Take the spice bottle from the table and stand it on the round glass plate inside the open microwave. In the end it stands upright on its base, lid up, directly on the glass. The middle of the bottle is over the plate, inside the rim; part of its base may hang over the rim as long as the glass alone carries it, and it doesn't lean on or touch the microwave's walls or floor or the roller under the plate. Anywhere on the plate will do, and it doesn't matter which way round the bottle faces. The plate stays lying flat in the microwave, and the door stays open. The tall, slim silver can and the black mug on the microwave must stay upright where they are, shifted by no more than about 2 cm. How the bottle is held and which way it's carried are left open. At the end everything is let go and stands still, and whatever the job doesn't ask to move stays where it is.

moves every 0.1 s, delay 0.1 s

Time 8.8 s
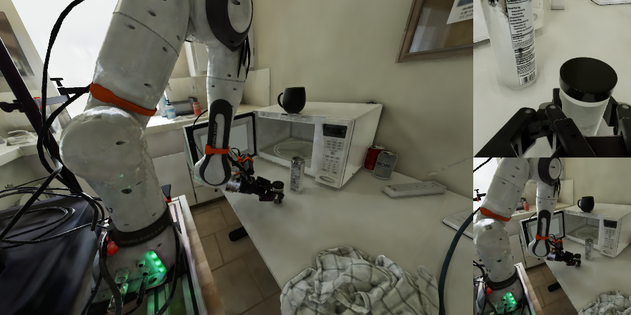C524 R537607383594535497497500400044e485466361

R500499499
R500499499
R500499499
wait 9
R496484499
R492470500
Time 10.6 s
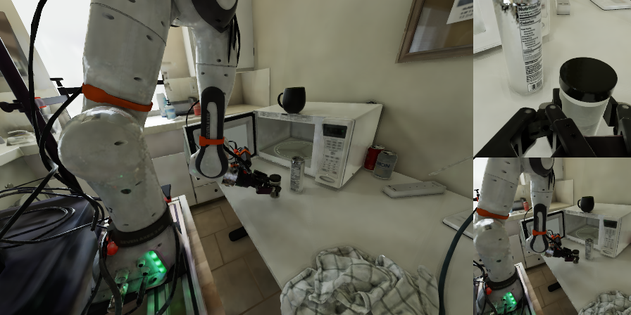C524 R533597385593537502502500400044e476456356

R497439538500488497490
R502456543500490497490
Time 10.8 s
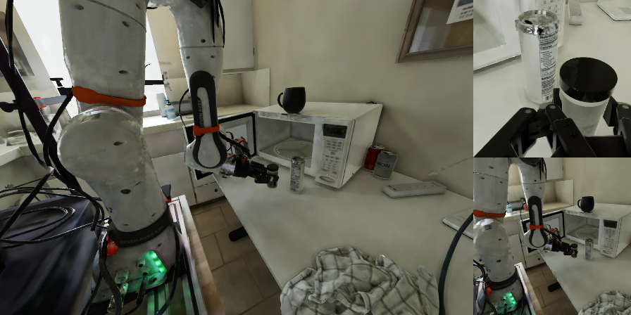C524 R532587390593537508509500400044e466449351

R505472545500491497490
R508485549500491499490
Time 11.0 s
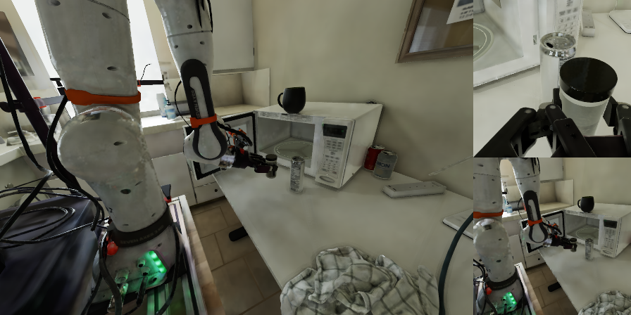C524 R532580396593535513514500401044e460445348

R510493555500490499490
R512496559500490499490
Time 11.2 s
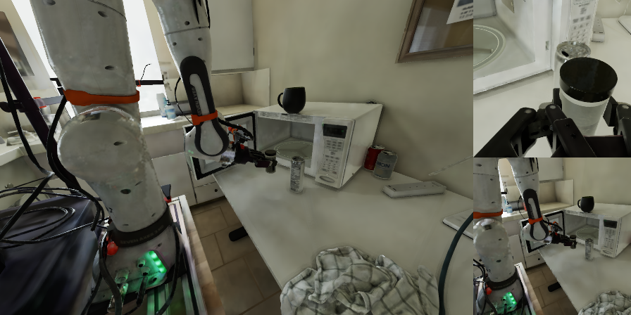C524 R533577403592535518520499402044e459444347

R510500546501493500490
R510504547501493500490
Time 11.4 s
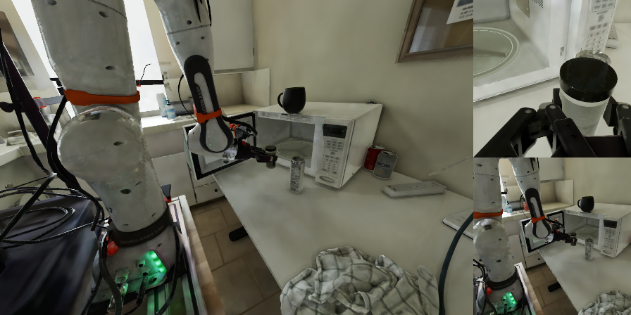C524 R535576409591534522524499403044e459445348

R511506550501493500490
R512505557501491500490
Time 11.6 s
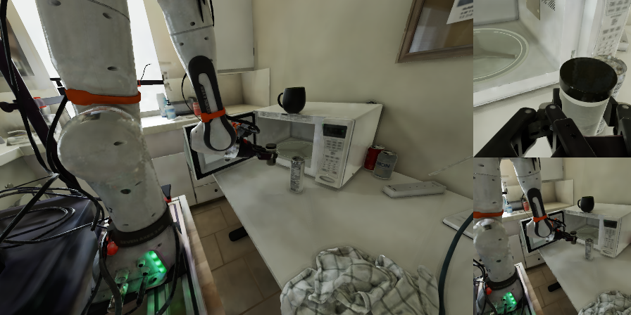C524 R536576413591534524526499403044e461445348

R510506547501494501490
R512507548501493501490
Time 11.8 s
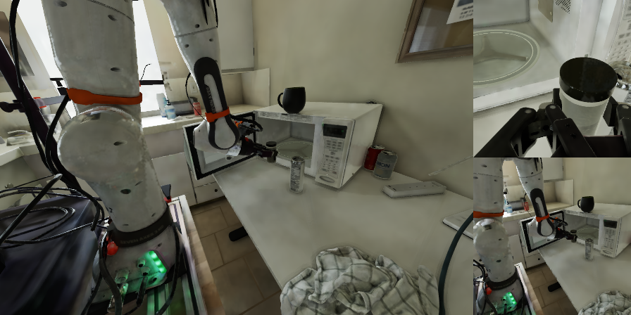C524 R537575419590534528530499405044e463447349

R514508550501493501490
R517508555501491500490
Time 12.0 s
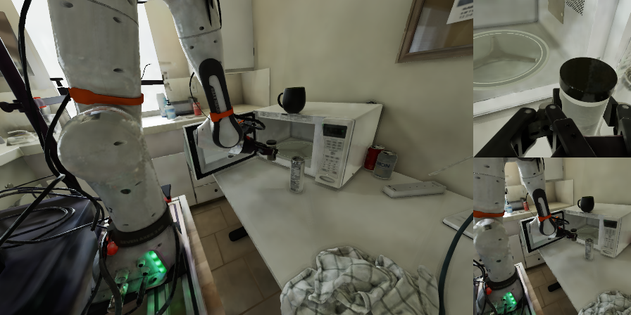C524 R538575425588535532534499406044e465448351

R515509544500494500490
R519512544500494500490
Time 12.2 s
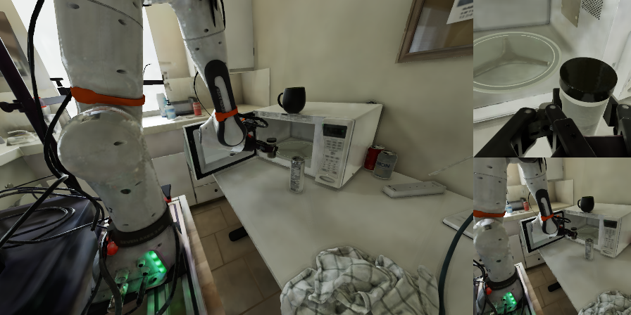C524 R540575432587534535538499407044e467449352

R522514545500493501490
R525514551501492501490
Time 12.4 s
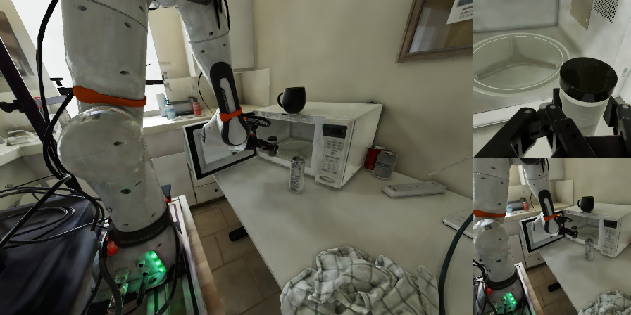C524 R542575436586534538541499409044e470451353

R521513541501494501490
R524515541501495501490
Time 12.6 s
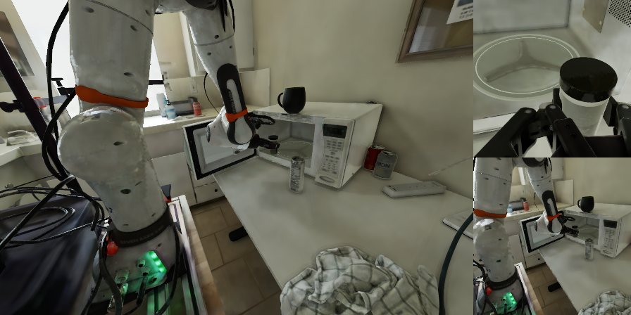C524 R544576441585534541544499410044e472453354

R526517543500494501490
R530518548500493500490
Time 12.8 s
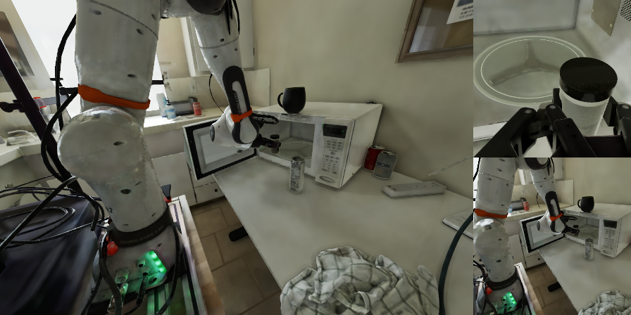C524 R547576446583535544547499412044e475455356

R525517539501495500490
R526519536501497500490
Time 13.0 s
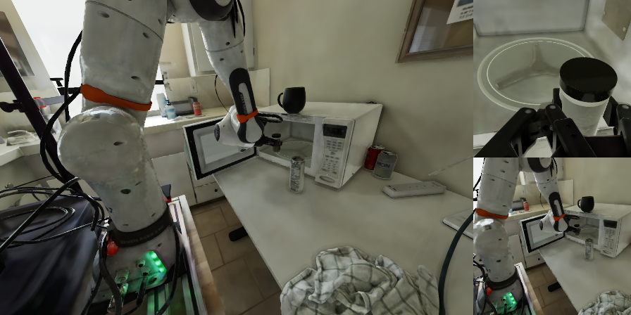C524 R550577450582534546549499413044e477457357

R525521533
R525520533
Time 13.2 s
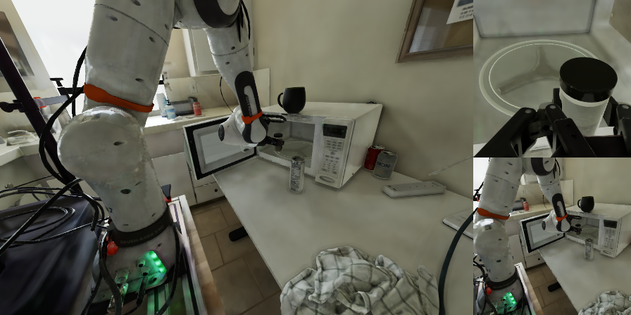C524 R553578454581534547550499413044e480460358

R523519532e515528522
R518517526e511523521
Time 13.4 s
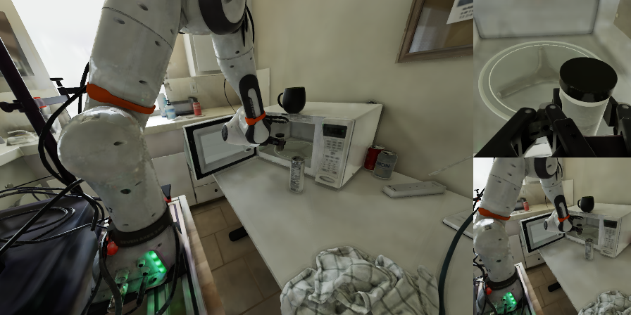C524 R556579457581534547550499414044e482462360

R515516524
R513515522
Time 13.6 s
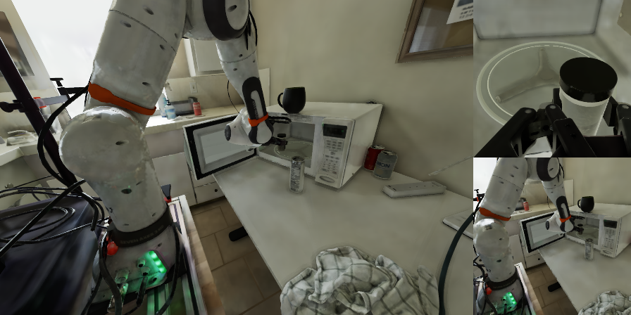C524 R559580459581535547550499414044e484464361

R512514520
R511514518
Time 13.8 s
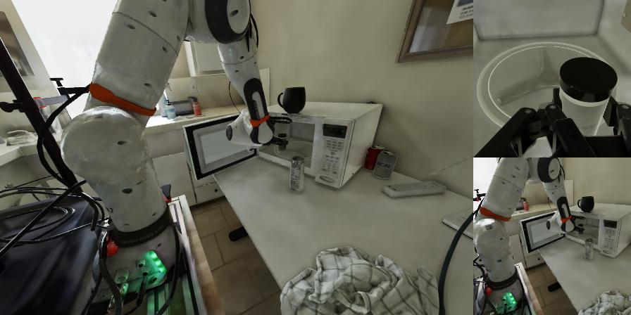C524 R560581461581535547550499414044e484466362

R511514517
R510514517
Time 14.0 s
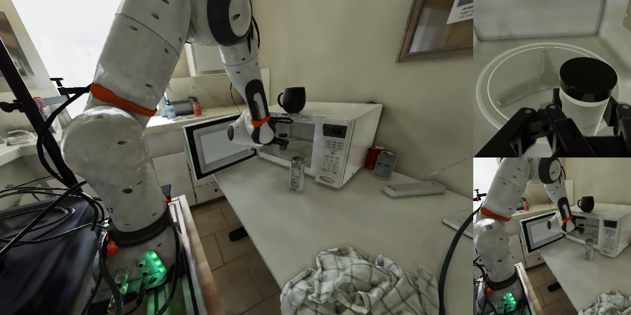C524 R561581462581535547550500414044e485467363

R510514518
R508513516
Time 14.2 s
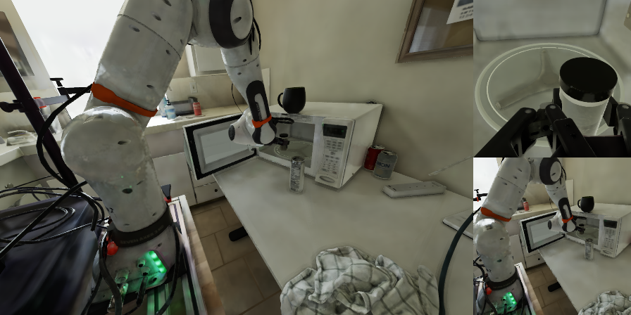C524 R562582463581535547550500414044e486468363

R506512514
R504512511
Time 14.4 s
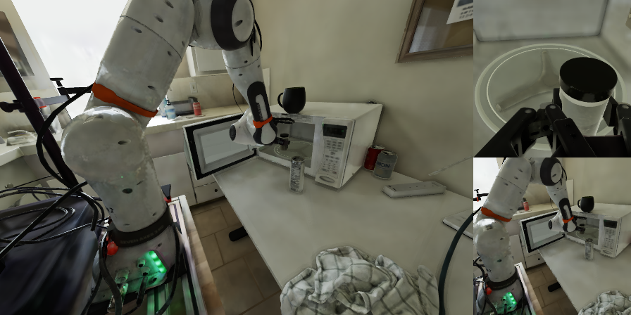C524 R563582464581535547550500414044e486469364

R503511510
R502510509
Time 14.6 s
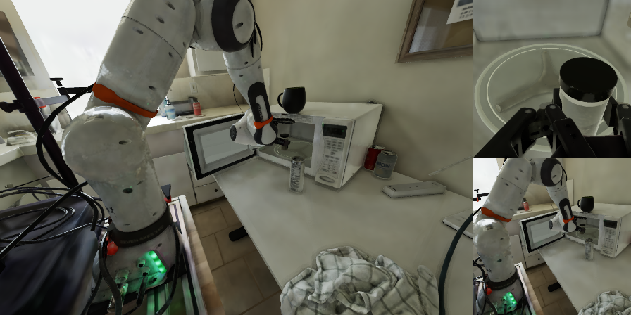C524 R564583464581535547550499414044e487469365

R502507507
R502503504
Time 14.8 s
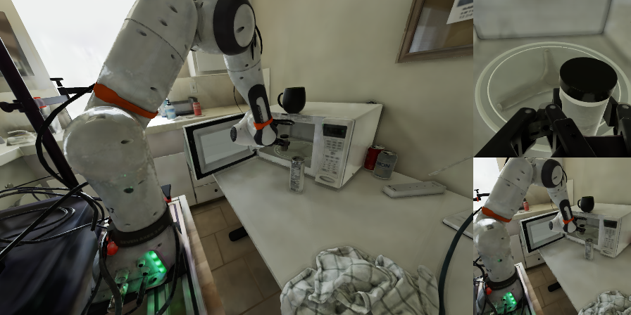C524 R564584466581535547551499414044e487471366

R502500501
R501498499
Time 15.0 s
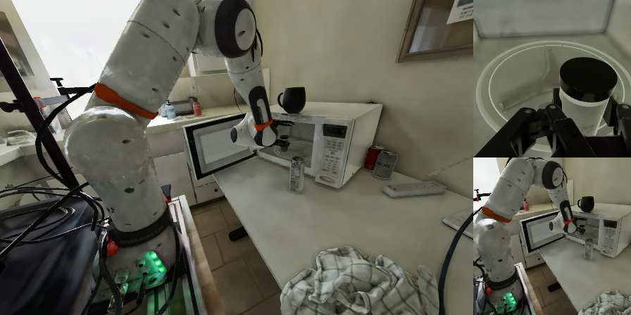C524 R564585467581535548551499414044e487472367

R500498498
R499498498
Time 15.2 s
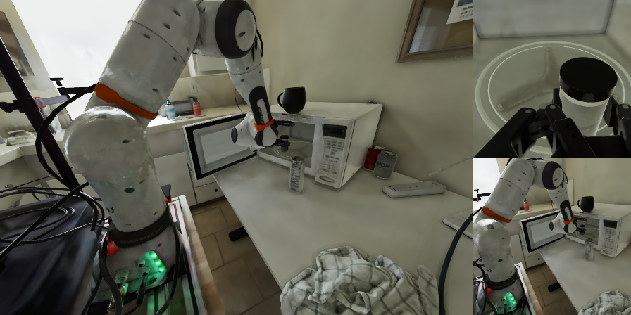C524 R564585467581534548551499414044e487472367

R498498498
R500500499
R503502500
R503502501
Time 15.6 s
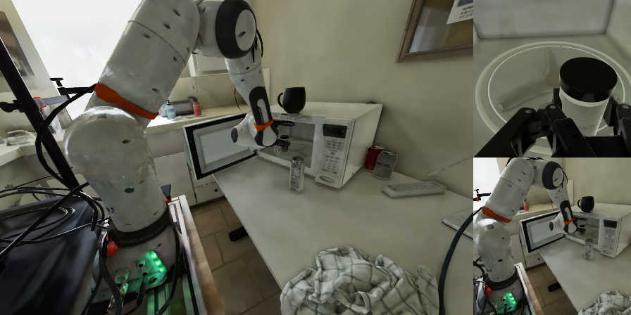C524 R564585467581534548551499414044e487472367

R505504502
R506506504
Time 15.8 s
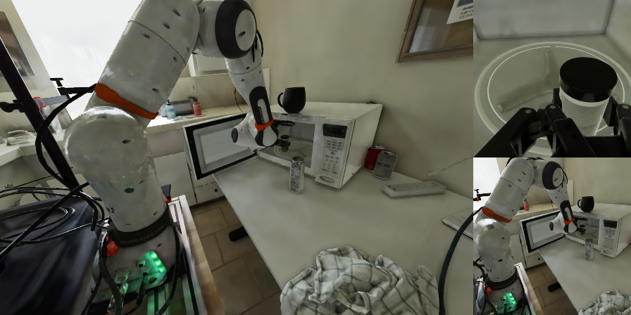C524 R565585467581534548551499414044e488472367

R506507505
R507508505
